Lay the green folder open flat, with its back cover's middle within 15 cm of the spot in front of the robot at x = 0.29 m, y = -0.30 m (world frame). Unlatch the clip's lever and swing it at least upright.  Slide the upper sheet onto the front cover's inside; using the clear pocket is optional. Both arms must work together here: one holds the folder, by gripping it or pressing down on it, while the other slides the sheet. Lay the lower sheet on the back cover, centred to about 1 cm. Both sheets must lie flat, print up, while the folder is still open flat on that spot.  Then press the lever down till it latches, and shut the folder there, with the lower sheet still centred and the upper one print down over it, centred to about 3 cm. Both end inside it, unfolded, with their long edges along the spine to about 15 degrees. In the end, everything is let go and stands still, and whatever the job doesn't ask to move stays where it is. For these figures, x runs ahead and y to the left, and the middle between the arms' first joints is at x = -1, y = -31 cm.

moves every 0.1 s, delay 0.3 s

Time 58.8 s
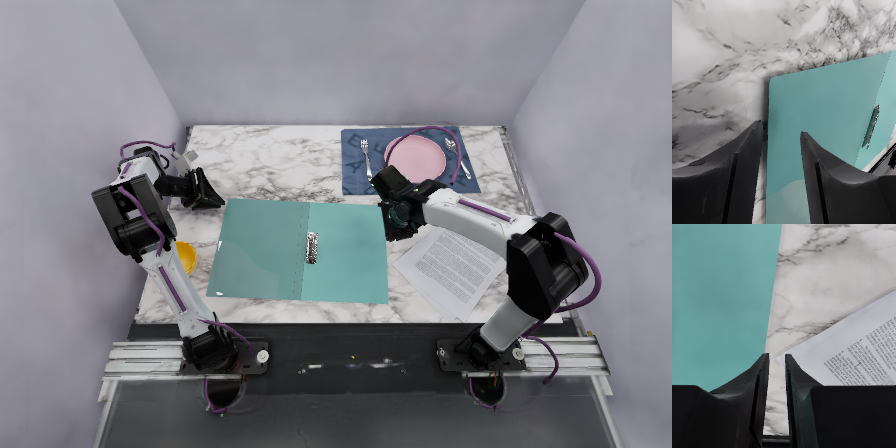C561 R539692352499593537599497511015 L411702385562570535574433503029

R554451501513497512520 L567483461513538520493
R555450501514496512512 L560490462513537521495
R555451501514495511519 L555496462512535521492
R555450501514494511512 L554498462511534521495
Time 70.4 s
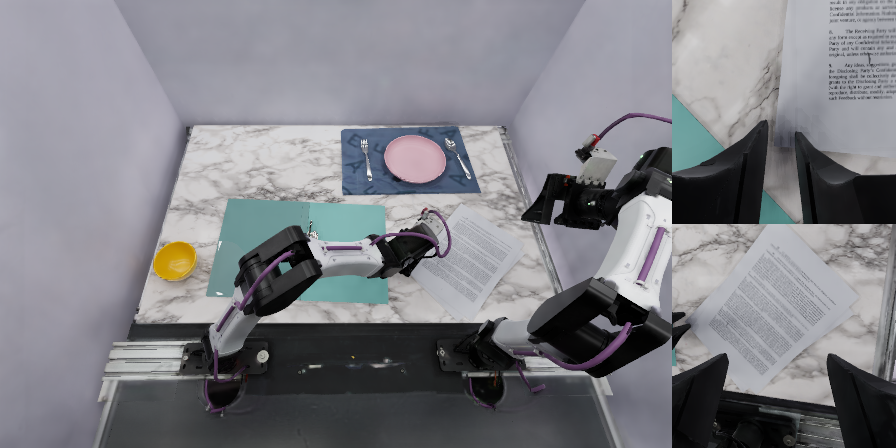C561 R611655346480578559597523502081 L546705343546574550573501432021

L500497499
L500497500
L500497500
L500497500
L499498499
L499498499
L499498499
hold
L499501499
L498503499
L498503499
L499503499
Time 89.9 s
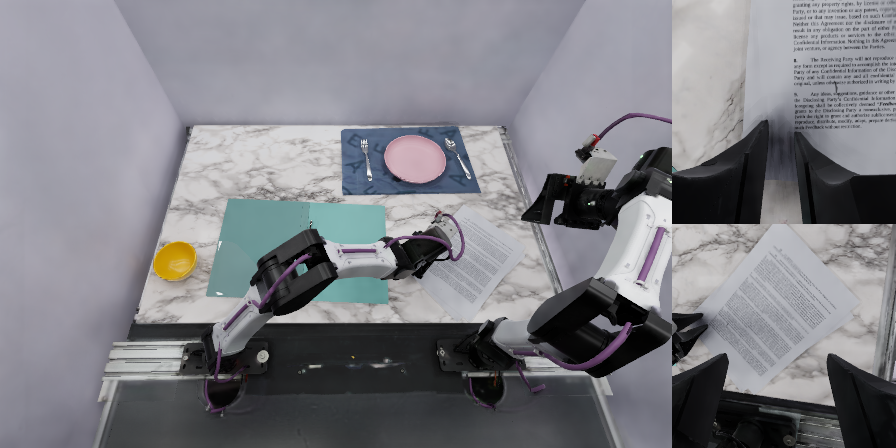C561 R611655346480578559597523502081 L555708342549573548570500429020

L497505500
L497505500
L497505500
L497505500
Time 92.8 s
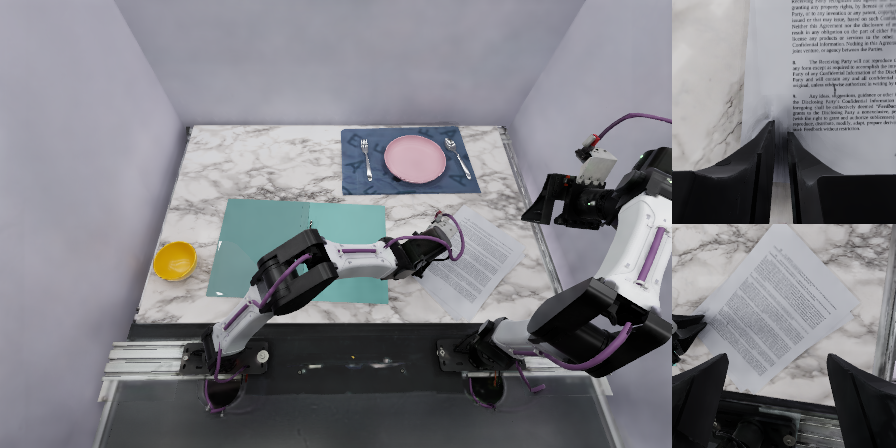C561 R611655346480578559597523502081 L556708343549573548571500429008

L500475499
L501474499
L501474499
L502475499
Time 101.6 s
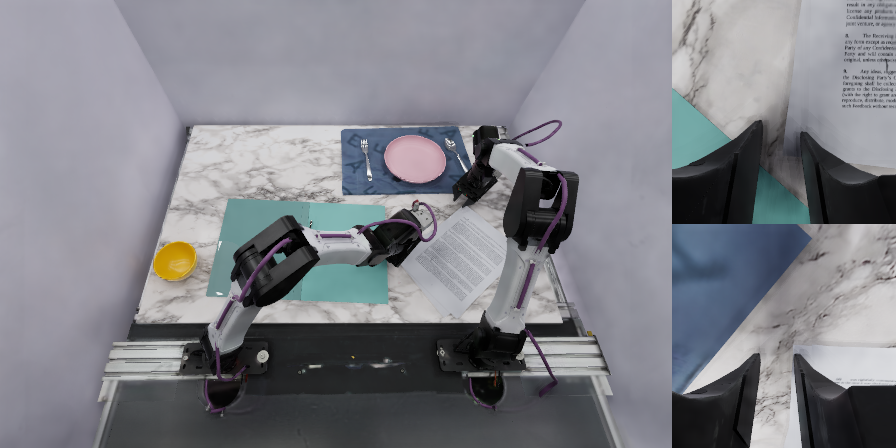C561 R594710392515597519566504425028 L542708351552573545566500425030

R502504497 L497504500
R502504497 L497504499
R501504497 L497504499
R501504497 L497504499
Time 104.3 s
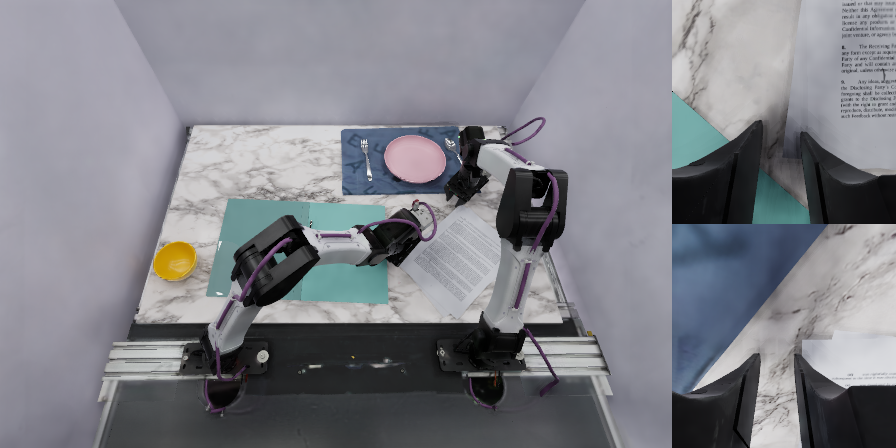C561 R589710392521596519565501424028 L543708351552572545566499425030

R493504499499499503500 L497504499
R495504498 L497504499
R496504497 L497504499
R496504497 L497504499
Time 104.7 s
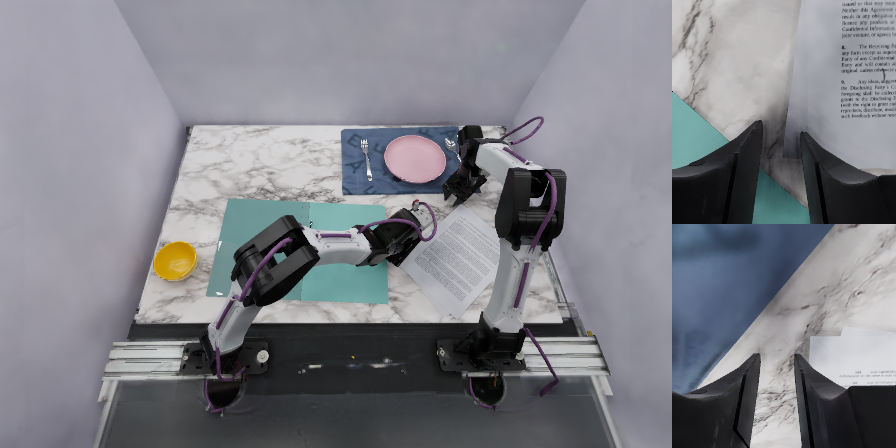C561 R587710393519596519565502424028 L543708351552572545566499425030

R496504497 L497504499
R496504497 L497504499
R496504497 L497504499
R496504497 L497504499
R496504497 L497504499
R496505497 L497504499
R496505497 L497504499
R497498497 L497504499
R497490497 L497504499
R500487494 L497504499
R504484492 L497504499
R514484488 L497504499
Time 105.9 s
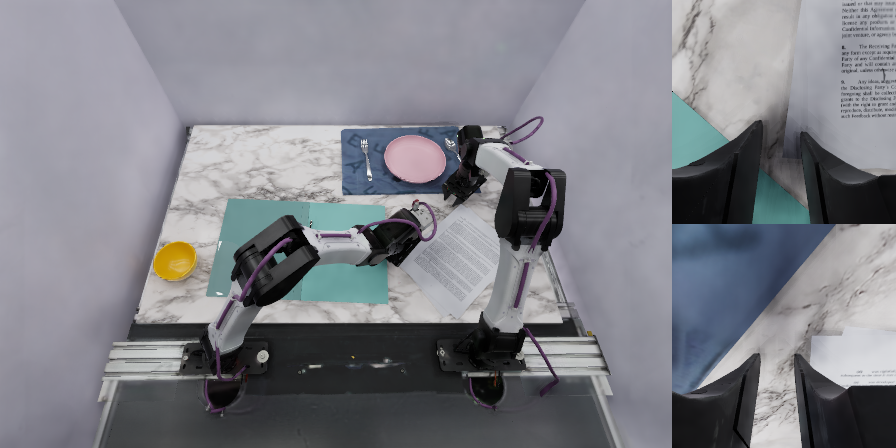C561 R587710393519596519565502424028 L543708351552572545566499425030

R523484484 L497504499
R525487484 L497504499
R524490485 L497504499
R523493491500500496500 L497504499
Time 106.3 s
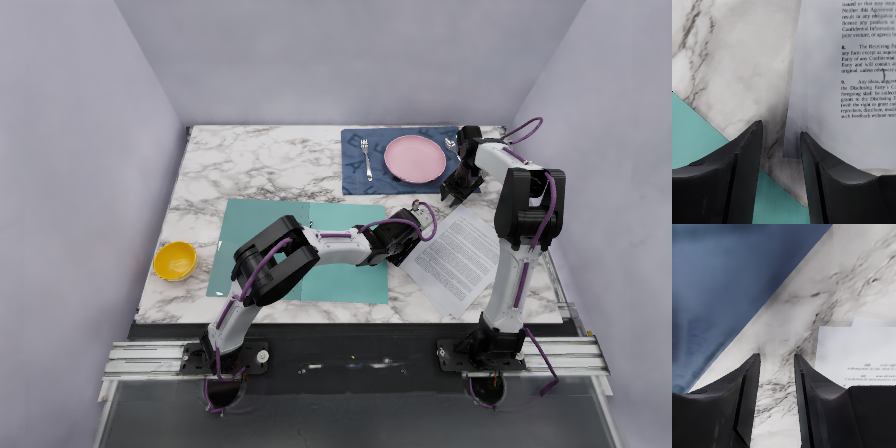C561 R585710392514597518566504425028 L543708351552572545566499425030

R521497492500500495500 L497504499
R521501493500500495500 L497504499
R522505493500500495500 L497504499
R522505493500500495500 L497504499
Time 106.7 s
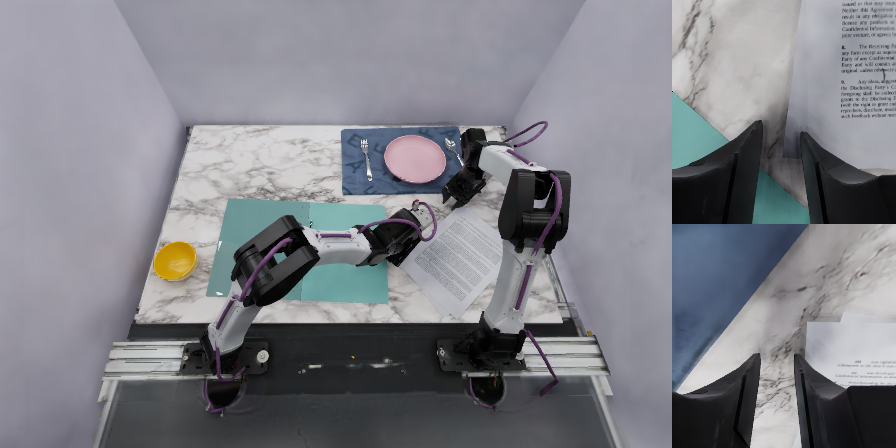C561 R585710390512598518566506425028 L543708351552572545566499425030

R522505493499500495500 L497504499
R517505495499501494500 L497504499
R513505497499501494500 L497504499
R510505500499501494500 L497504499
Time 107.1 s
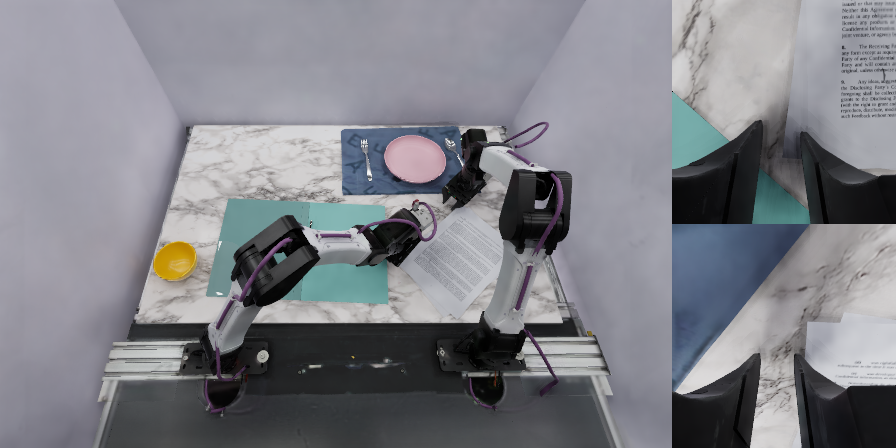C561 R585710390511598519566507425028 L543708351552572545566499425030

R507505502499501494500 L497504499
R506505504499501494500 L497504499
R503505505499501494500 L497504499
R501505506500501495500 L497504499
R499505508501501496500 L497504499
R498505509501502497500 L497504499
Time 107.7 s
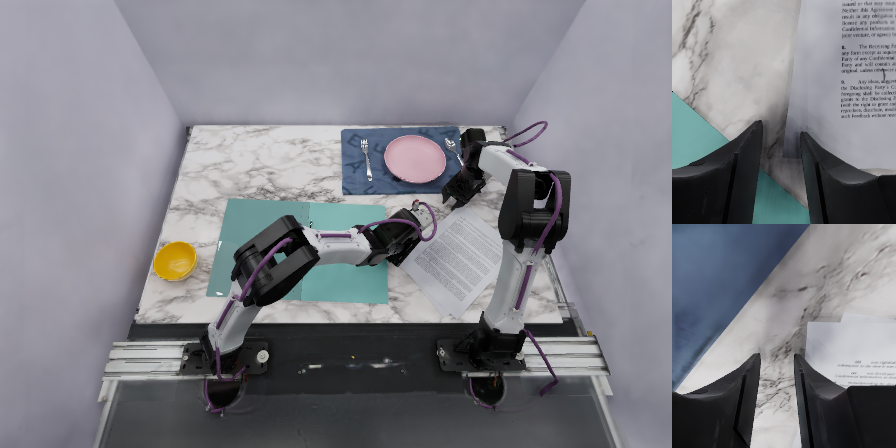C561 R585710390513598518566505425028 L543708351552572545566499425030

R497505509501502498500 L497504499
R498505508 L497504499
R500505506 L497504499
R501505505 L497504499
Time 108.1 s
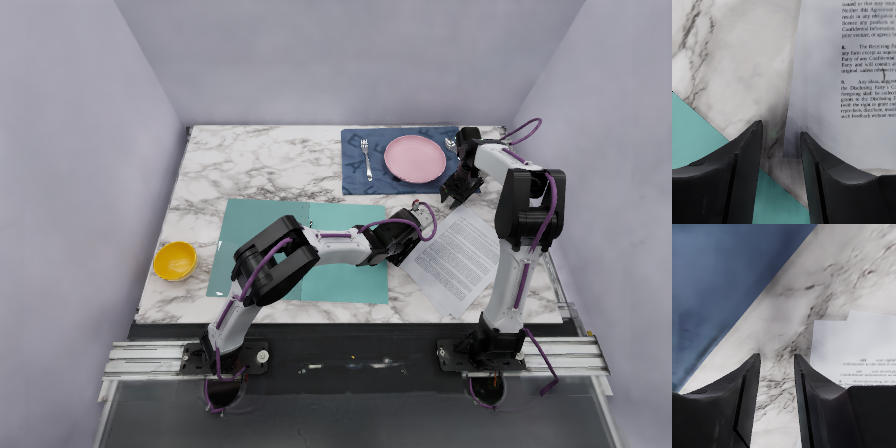C561 R584710391515597517566502425028 L543708351552572545566499425030

R502505505 L497504499
R502505505 L497504499
R501505505 L497504499
R502505505 L497504499
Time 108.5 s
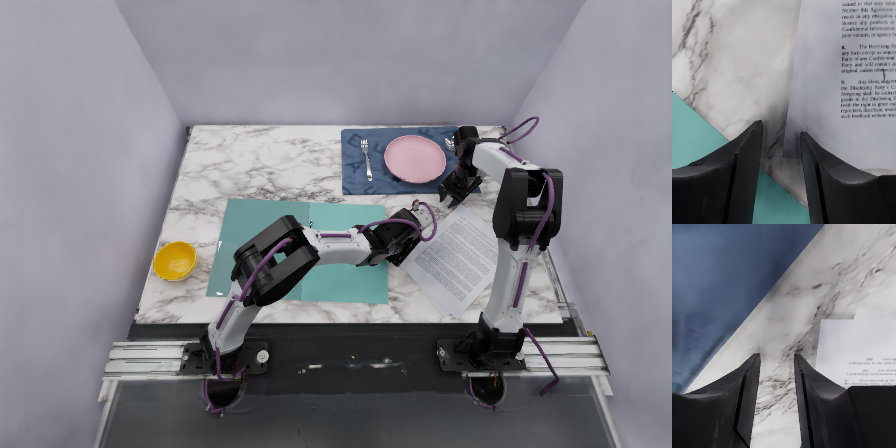C561 R584710391516597516566502425028 L543708351552572545566499425030

R502505505 L497504499
R502505505 L497504499
R502505505 L497504499
R502505505 L497504499
R502505505 L497504499
R502505505 L497504499
R502505505 L497504499
R503498505 L497504499
R504491504 L497504499
R507487503502500499494 L497504499
R510482501502500499494 L497504499
R518482497502500498495 L497504499
R527482494502500497500 L497504499
R533483492503500496500 L497504499
R536483489503500496500 L497504499
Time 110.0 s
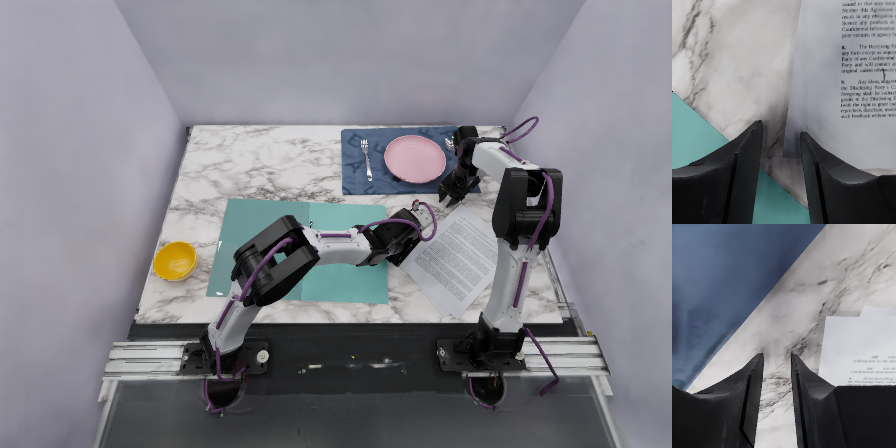C561 R582710391513598516566503425022 L543708351552572545566499425030

R535483490502500495500 L497504499
R530487493502500494500 L497504499
R524490497503500494500 L497504499
R520493497503499494500 L497504499
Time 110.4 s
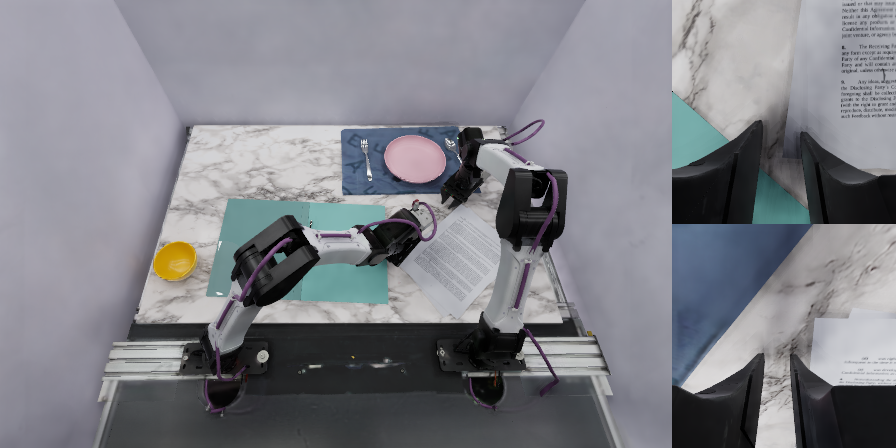C561 R585710390511598516566505425021 L543708351552572545566499425030

R520496497502499494500 L497504499
R520497497502500494500 L497504499
R520500497502500494500 L497504499
R520503497502500494500 L497504499
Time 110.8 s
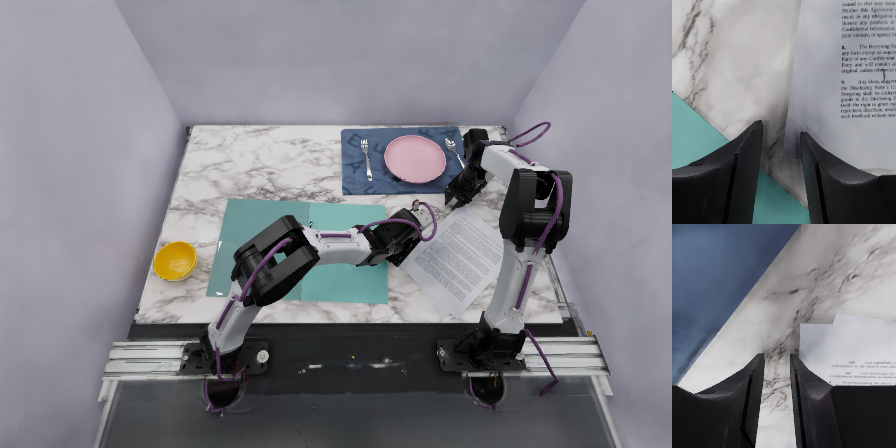C561 R586710389511598516565506425021 L543708351552572545566499425030

R521505497501500494500 L497504499
R520504497501500494500 L497504499
R520504497500500494500 L497504499
R520504497500500494500 L497504499
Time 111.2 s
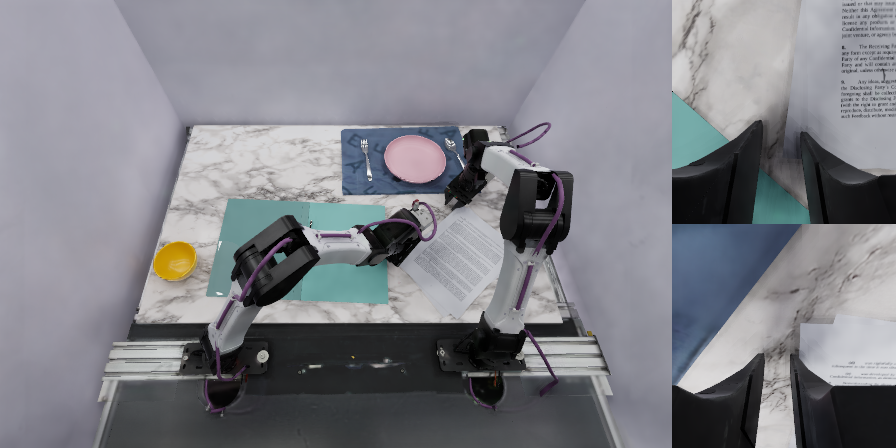C561 R586710389511598518566506425021 L543708351552572545566499425030

R520504497500500494500 L497504499
R521504497500500494500 L497504499
R521504497500500494500 L497504499
R520504497500500494500 L497504499
R520504497500500494500 L497504499
R520504497500501494500 L497504499
R521504497500501494500 L497504499
R521504497500501494500 L497504499
R521504497500501494500 L497504499
R520504497500500494500 L497504499
R500500500500500500500 L497504499
L497504499
L497504499
R505500500 L497504499
R505491500 L497504499
R505483500 L497504499
R505474500 L497504499
R506466500 L497504499
R508467502502501497500 L497504499
R510472502502501497500 L497504499
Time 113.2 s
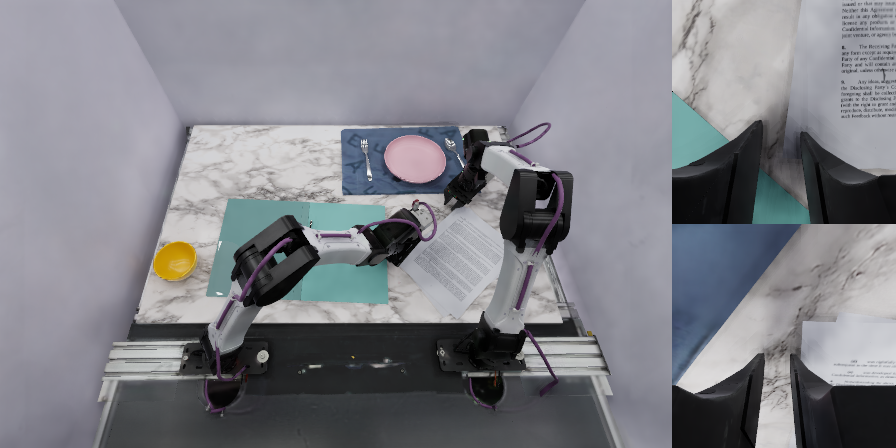C561 R585710389509598517566507425021 L543708351552572545566499425030

R510477501503501496500 L497504499
R511479502503500496500 L497504499
R511479503504500496500 L497504499
R511479504504500496500 L497504499
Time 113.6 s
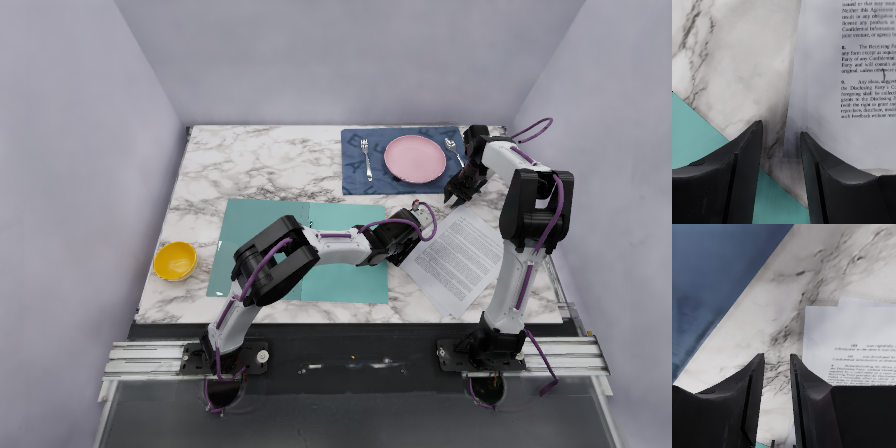C561 R585707388508599514566506425021 L543708351552572545566499425030

R511480504504500496500 L497504499
R511480505505500496500 L497504499
R509483504504500497500 L497504499
R506488503503500497500 L497504499
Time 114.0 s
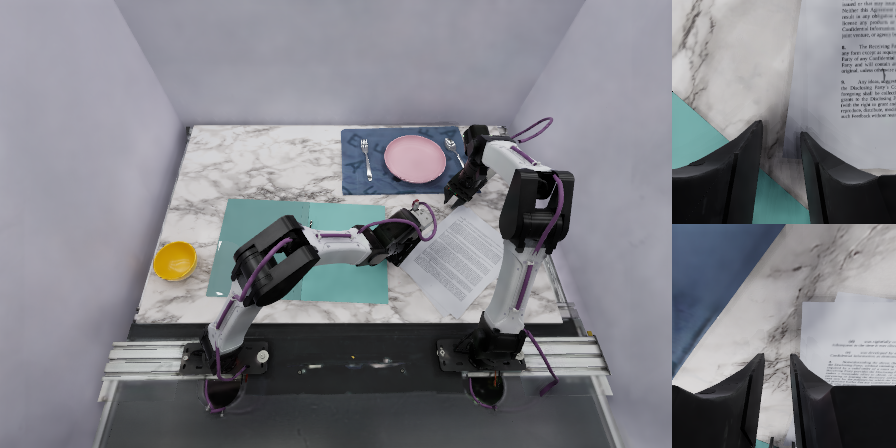C561 R585707388508599514566505425021 L543708351552572545566499425030

R504496501 L497504499
R503503499 L497504499
R502505498 L497504499
R501505498 L497504499
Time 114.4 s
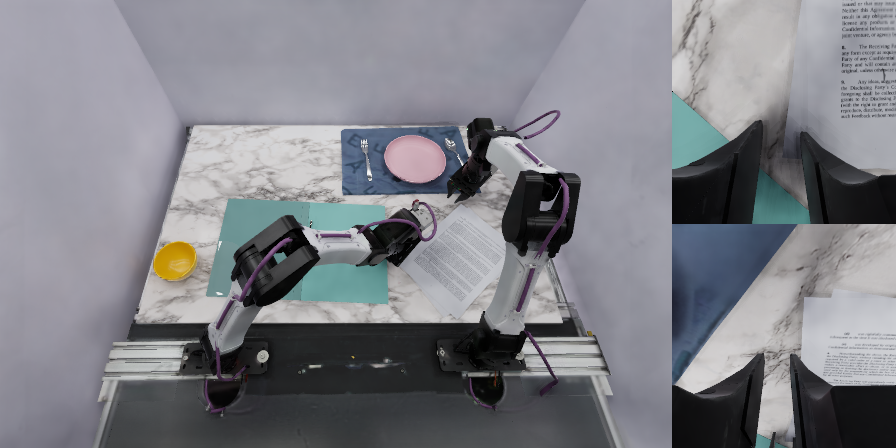C561 R586701390510598518566507425021 L543708351552572545566499425030

R501505498 L497504499
R500505498 L497504499
R500505498 L497504499
R500505498 L497504499
R500505498 L497504499
R500505498 L497504499
R499505499 L497504499
R499504499 L497504499
R499503500 L497504499
R499503500 L497504499
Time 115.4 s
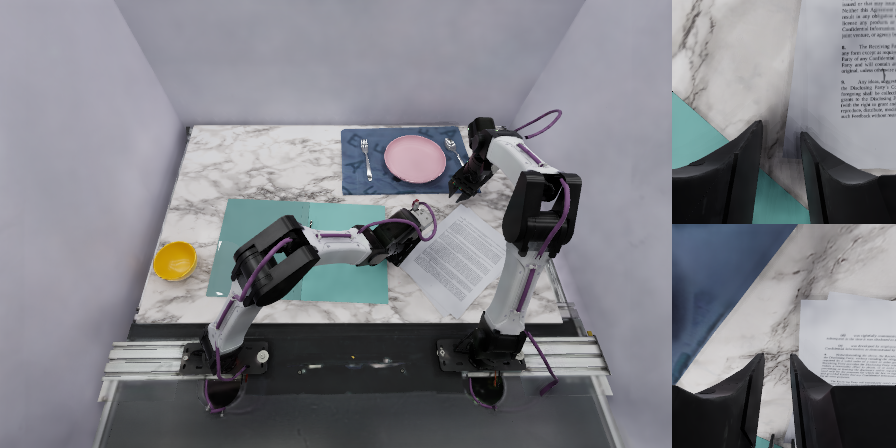C561 R587701389511598518566506425021 L543708351552572545566499425030

R505507499500500499500 L497504499
R517513497500500496500 L497504499
R523516496500500494500 L497504499
R520511499501500495500 L497504499
R513503503502500496500 L497504499
R504499506502499497500 L497504499
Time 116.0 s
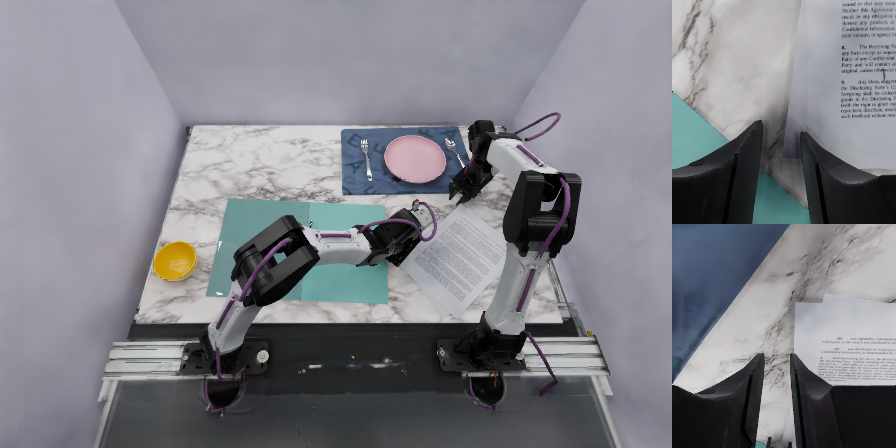C561 R588703388512598517566505425021 L543708351552572545566499425030

R501499505 L497504499
R500499504 L497504499
R500499504 L497504499
R500499504 L497504499
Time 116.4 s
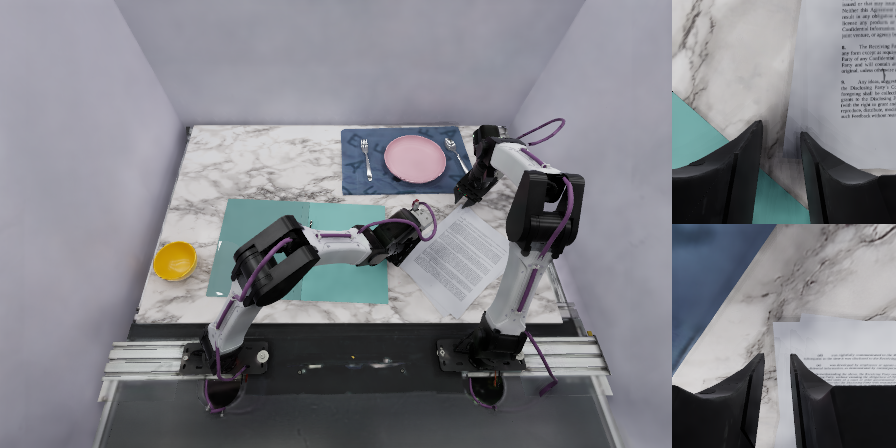C561 R592706387515597517565503424021 L543708351552572545566499425030

R500499503 L497504499
R500499503 L497504499
R500499503 L497504499
R500499502 L497504499
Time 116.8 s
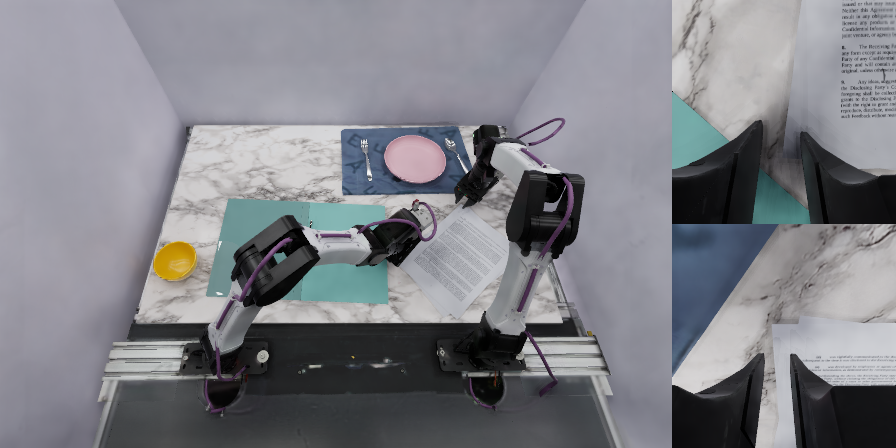C561 R593706387516597517565502424021 L543708351552572545566499425030

R500499502 L497504499
R500499502 L497504499
R500499502 L497504499
L497504499
L497504499
L497504499
L497504499
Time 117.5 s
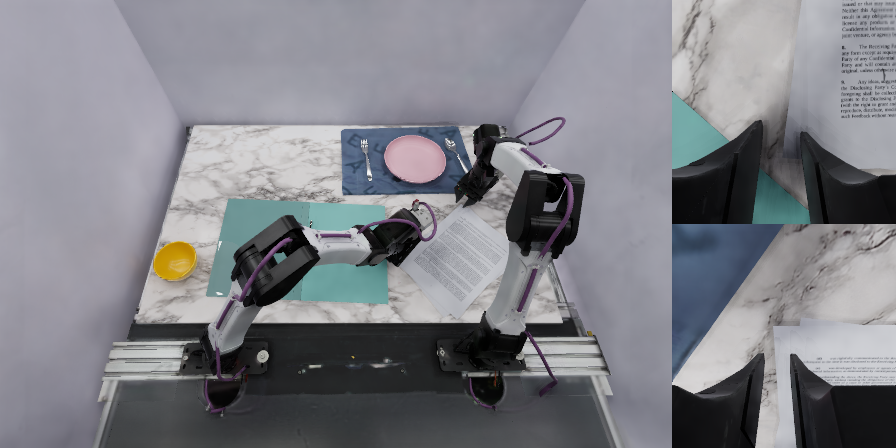C561 R593705388517597518565503424021 L543708351552572545566499425030

R500504499 L497504499
R500508499 L497504499
R500511499 L497504499
R500513497 L497504499
R499514495 L497504499
R499515493 L497504499
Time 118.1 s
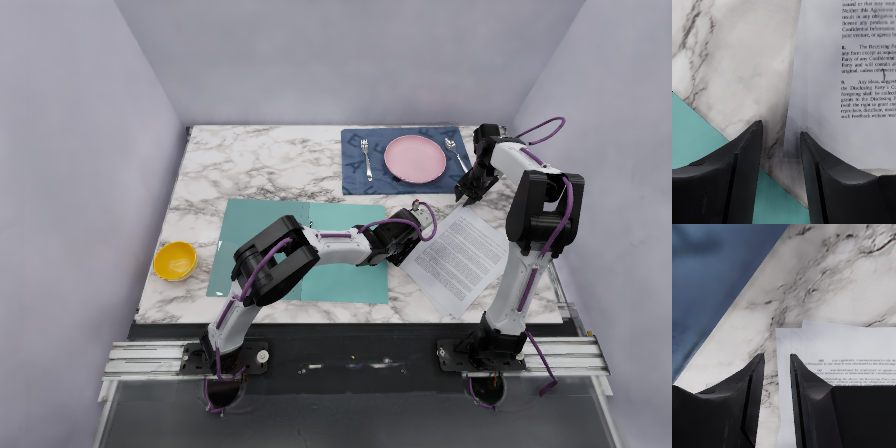C561 R593705389517597518565503424021 L543708351552572545566499425030

R499516491 L497504499
R499516491 L497504499
R499513491 L497504499
R499510492 L497504499
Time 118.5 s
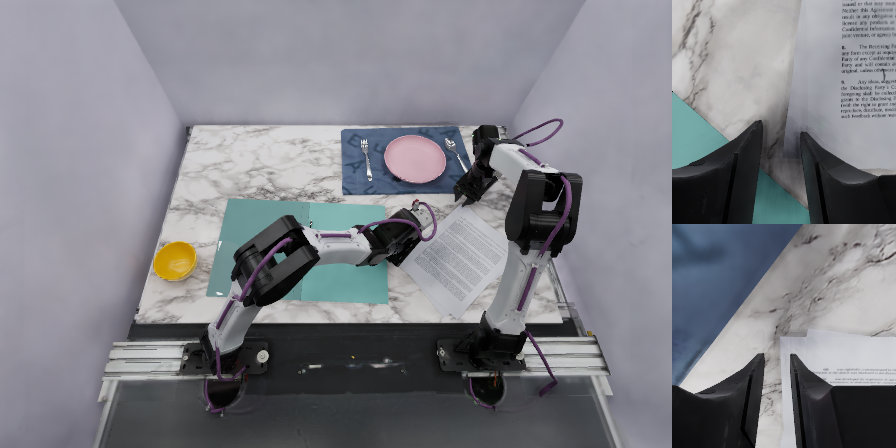C561 R593707390517597520565504425021 L543708351552572545566499425030

R500508492 L497504499
R499508492 L497504499
R499507492 L497504499
R499504495 L497504499
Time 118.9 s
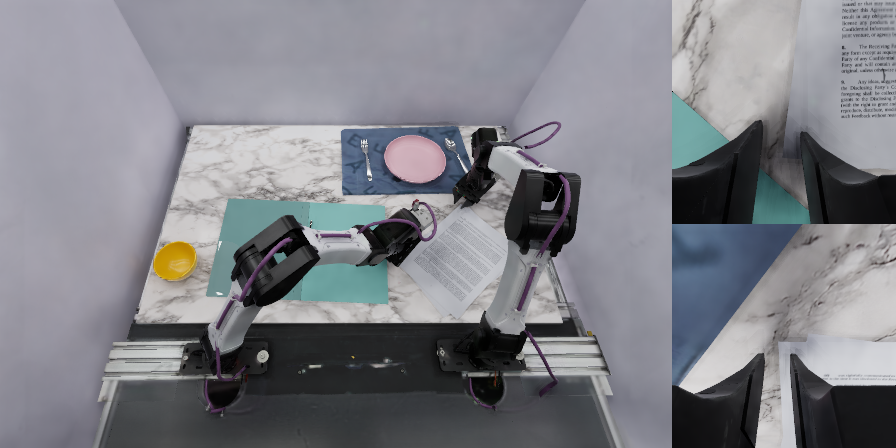C561 R593709390517597520565504425021 L543708351552572545566499425030

R500503495 L497504499
R500503495 L497504499
R499503495 L497504499
R499503495 L497504499
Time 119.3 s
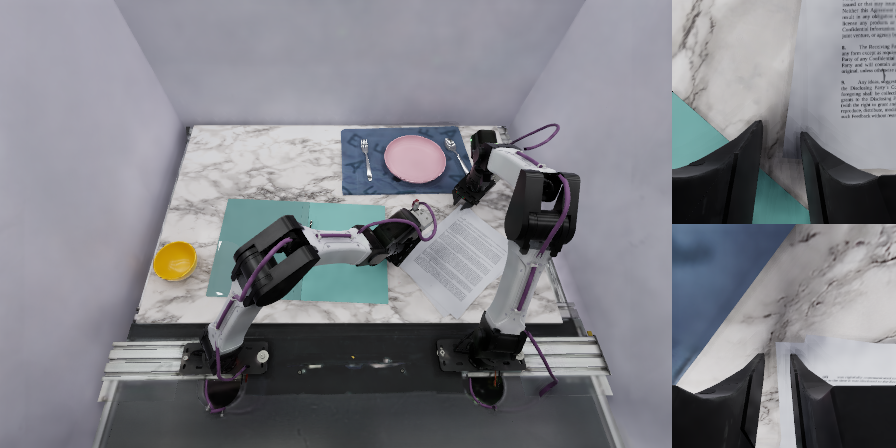C561 R593710389517597519566504425021 L543708351552572545566499425030

R499503495 L497504499
R500503495 L497504499
R499503495 L497504499
R499503495 L497504499
R499503495 L497504499
R497503498 L497504499
R495503501 L497504499
R493503503 L497504499
R492502505 L497504499
R491502506 L497504499
R489502508 L497504499
R487502511 L497504499
R487502512 L497504499
R487502511502501503500 L497504499
R487502511502501504500 L497504499
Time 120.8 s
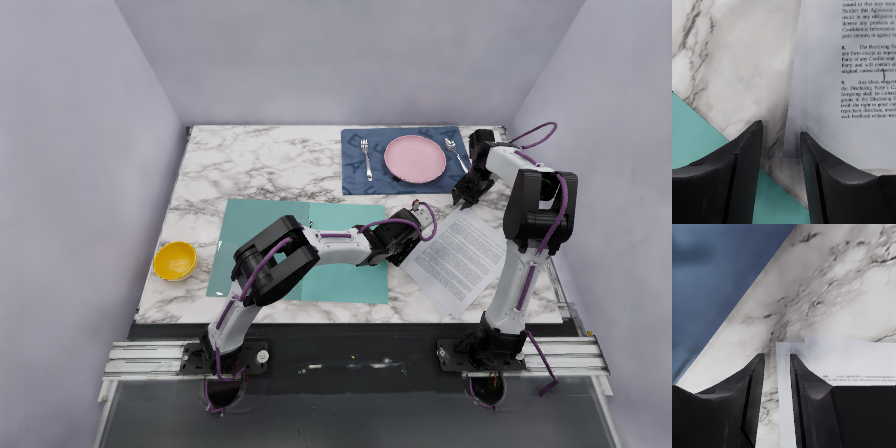C561 R593710389519597517566501425021 L543708351552572545566499425030

R488502511503501504500 L497504499
R488502511503501504500 L497504499
R488502511503501504500 L497504499
R489502510503501503500 L497504499
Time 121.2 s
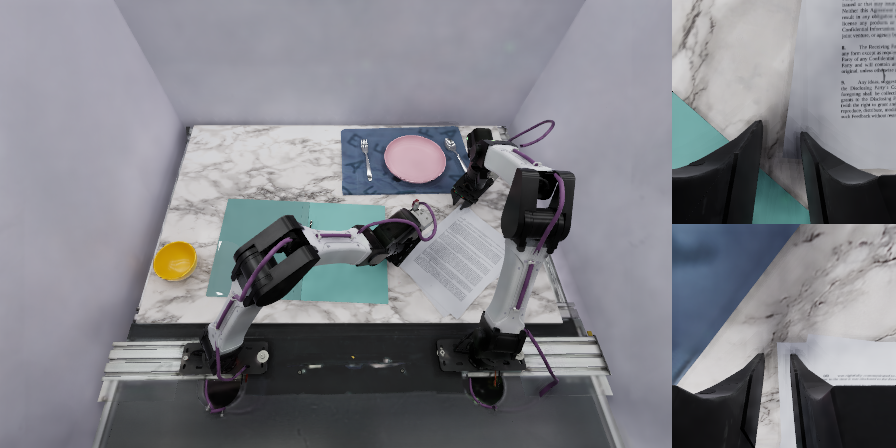C561 R593710389519597516566499425021 L543708351552572545566499425030

R489502510502501503500 L497504499
R490502510502500503500 L497504499
R490502509502500503500 L497504499
R490502509503500503500 L497504499
R490502509503500503500 L497504499
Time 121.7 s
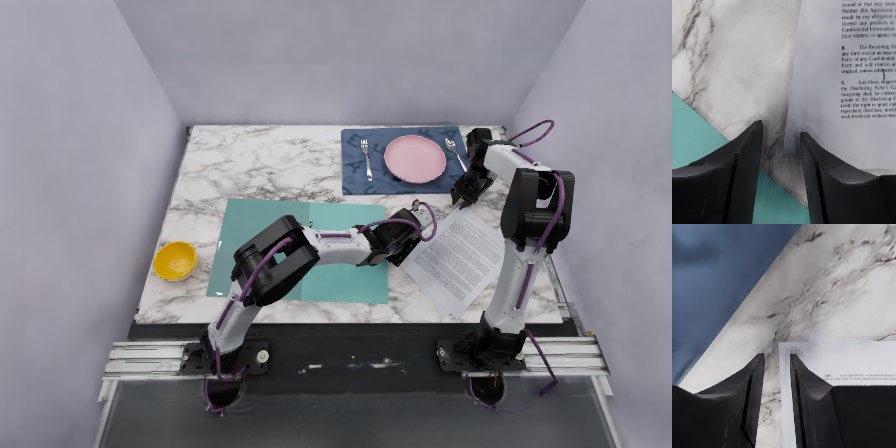C561 R593710390519597516566499425021 L543708351552572545566499425030

R491502508502500503500 L497504499
R492502507502500503500 L497504499
R493502507502501503500 L497504499
R494502506502501503500 L497504499
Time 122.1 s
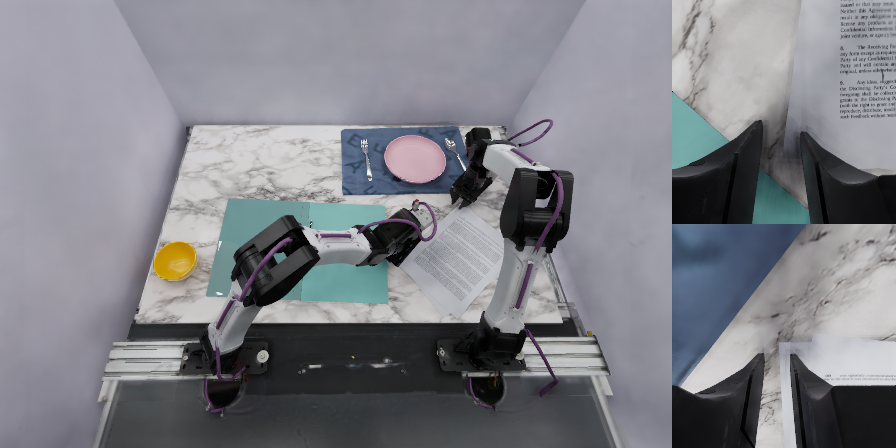C561 R592710390519597516566499425021 L543708351552572545566499425030

R494502506502500503500 L497504499
R494502505502500503500 L497504499
R494501505502500503500 L497504499
R494501505502500503500 L497504499
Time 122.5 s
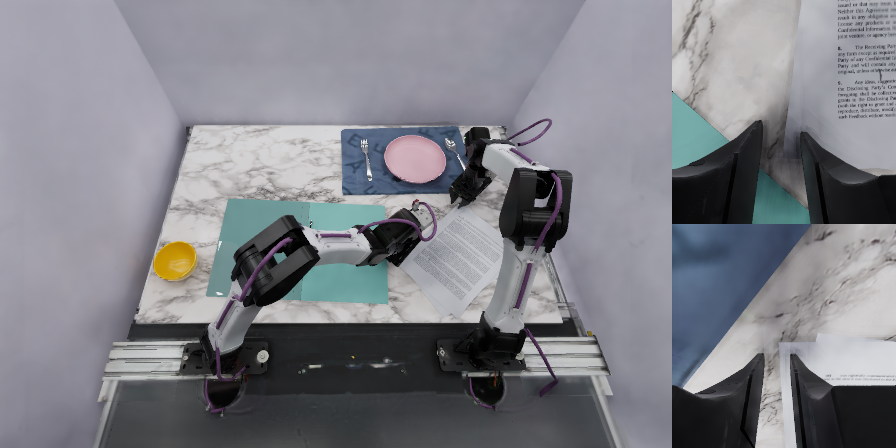C561 R592710390519597516566500425021 L543708351552572545566499425030

R494502505502500503500 L497504499
R494501505502500503500 L497504499
R494501505502500503500 L497504499
R494502505502500503500 L497504499
R494502505502500503500 L497504499
R494501505502500503478 L497504499
R494502505502500503478 L497504499
R494502505502500503487 L497504499
R495502505502500502492 L497504499
R495502504502500502492 L497504499
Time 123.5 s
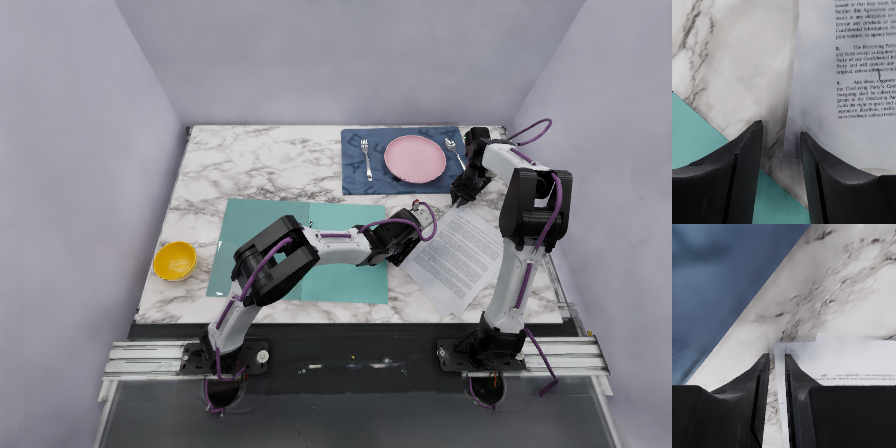C561 R591710391519597516565500424011 L543708351552572545566499425030

R495502504502500502492 L497504499
R495498504 L497504499
R495494504 L497504499
R495490503 L497504499
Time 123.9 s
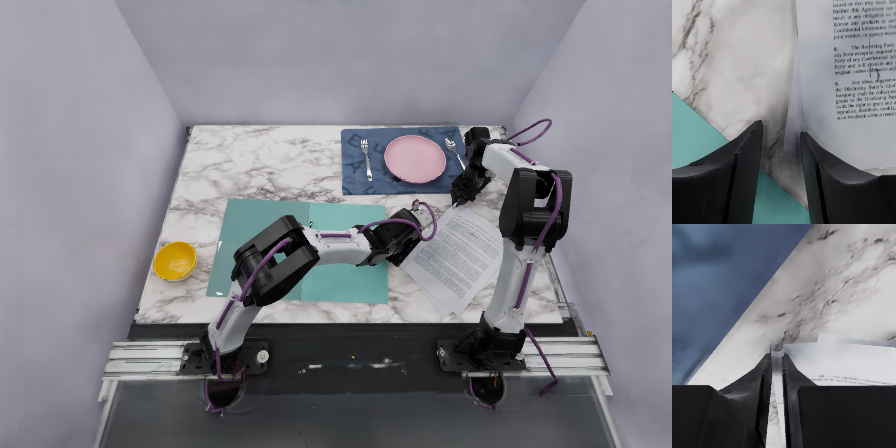C561 R591710391519597516565500424008 L543708351552572545566499425030

R495486503 L497504499
R496483502 L497504499
R498479501 L497504499
R502476499 L497504499
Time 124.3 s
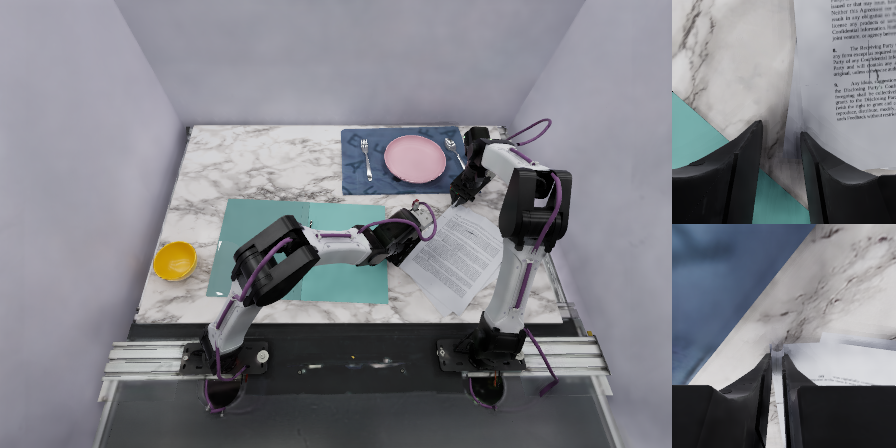C561 R591710391518597517566501424008 L543708351552572545566499425030

R506474497 L497504499
R508475496 L497504499
R508478496 L497504499
R509479496500501497492 L497504499
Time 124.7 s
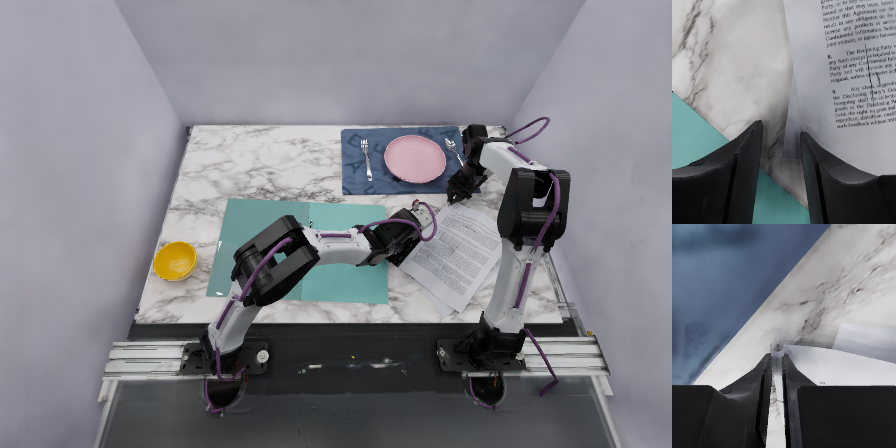C561 R587709392514597518566505425008 L543708351552572545566499425030

R509479497500501497492 L497504499
R509479497500501497492 L497504499
R509480498501500497492 L497504499
R509483497501500497492 L497504499
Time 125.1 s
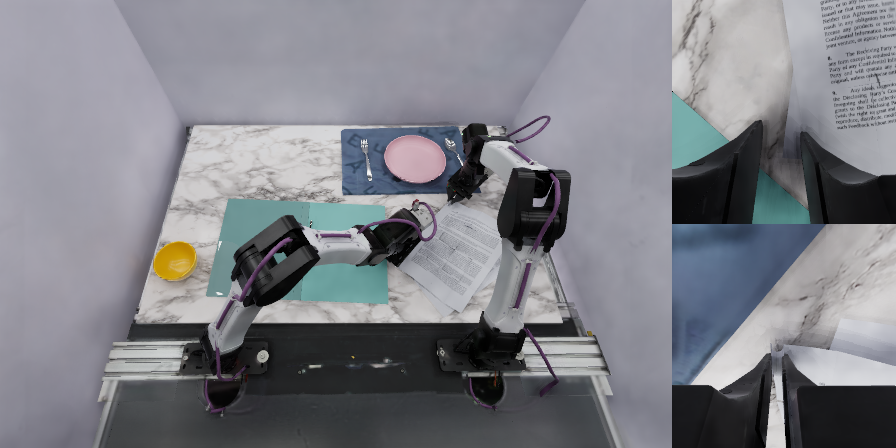C561 R587708392514598517566504425008 L543708351552572545566499425030

R509485498501500497492 L497504499
R508485499502500497492 L497504499
R506486501503500497492 L497504499
R505490503503500498492 L497504499
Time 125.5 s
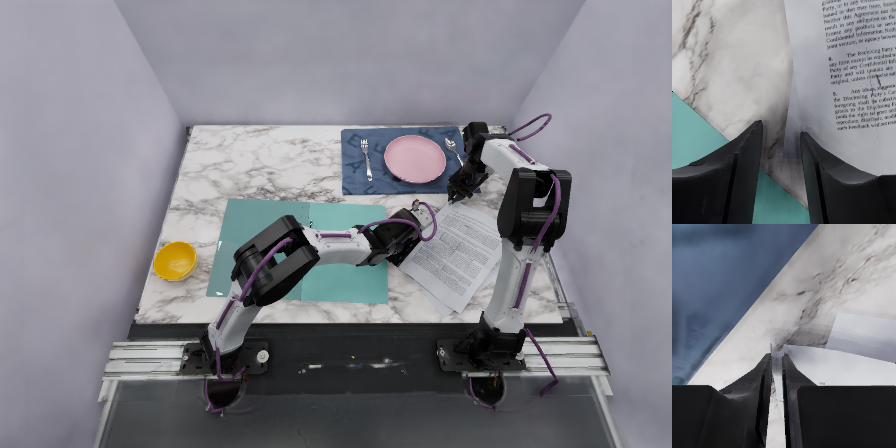C561 R587707391514598516566503425008 L543708351552572545566499425030

R503496502 L497504499
R502502501 L497504499
R501505500 L497504499
R501505500 L497504499
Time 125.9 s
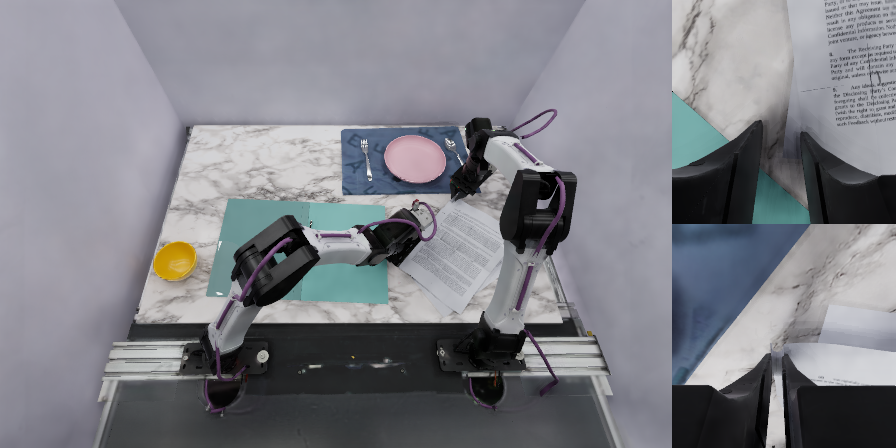C561 R588702391516597518566504425008 L543708351552572545566499425030

R501505500 L497504499
R501505500 L497504499
R501505500 L497504499
R500505500 L497504499
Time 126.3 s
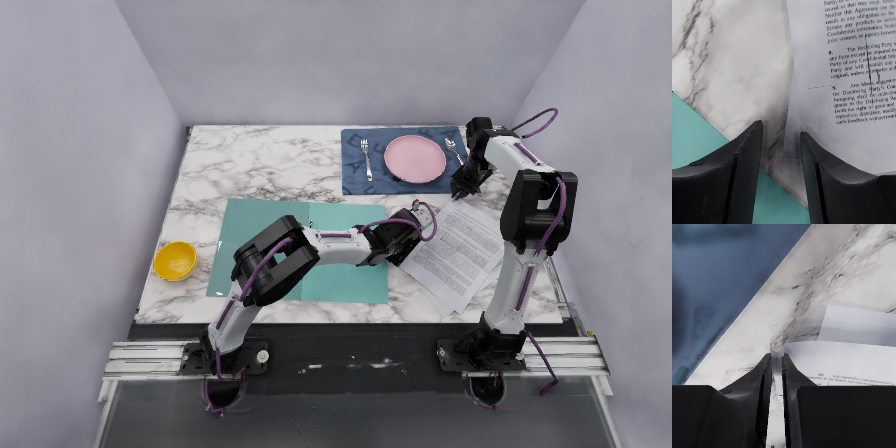C561 R588702391516597518566503425008 L543708351552572545566499425030

R500505500 L497504499
R500505500 L497504499
R499504499 L497504499
R499504499 L497504499
